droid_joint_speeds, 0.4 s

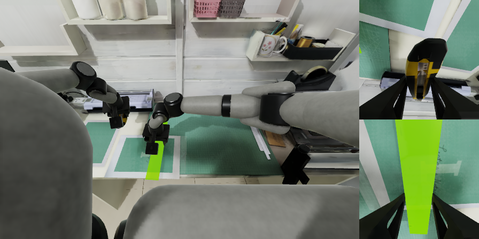R joints -56 1 -77 -79 -37 -15 -75, 414 154 36, 0 1 -100, 5 100 1, 49. L joints -58 64 -59 -90 -58 -46 -42, 513 322 110, 26 6 -96, -25 97 0, 41. Torso joints 595. Base. Camera 63 61 547, 70 0 -72, 0 -100 0

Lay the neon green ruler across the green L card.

[0.11, -0.27, -0.07, 0.12, -0.08, 0.08, -0.04, 0.94, 0.00, 0.00, 0.00, 0.00, 0.00, 0.00, 0.00, 1.00, 0.000, 0.000, 0.000, 0.000]
